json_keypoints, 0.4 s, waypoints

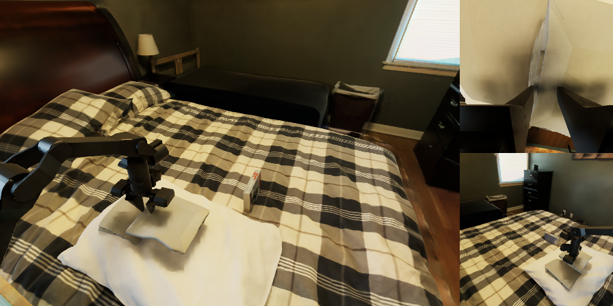R 427 1 140, -4 0 -100, 24 -97 -1, 25. Camera 101 -466 697, 74 38 -55, 47 -89 1
{"arm": {"points": [431.8, 0.8, 260.0, 421.6, 23.3, 140.4, 432.3, -20.8, 139.8]}}

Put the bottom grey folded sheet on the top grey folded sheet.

{"arm": {"points": [433.1, 138.4, 263.0, 425.9, 148.7, 143.2, 430.3, 129.2, 143.0]}}
